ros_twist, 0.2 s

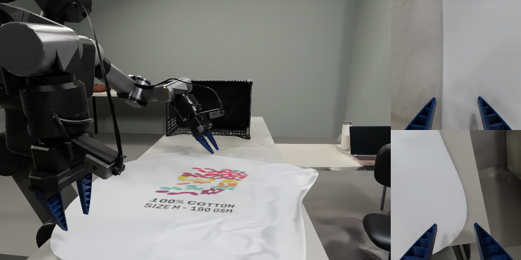R 317 -439 89, 2 11 -99, -25 -96 -11, 44. L 504 204 32, 59 -18 -79, -28 -96 1, 48. Camera 590 -854 337, -14 97 -21, 99 15 0

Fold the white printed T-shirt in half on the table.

right_twist: {linear: {x: -0.018, y: -0.018, z: -0.053}, angular: {x: -0.19, y: 0.02, z: -0.01}}
right_gripper: {position: 0.050}
left_twist: {linear: {x: -0.001, y: 0.010, z: 0.010}, angular: {x: 0.00, y: 0.01, z: 0.00}}
left_gripper: {position: 0.055}
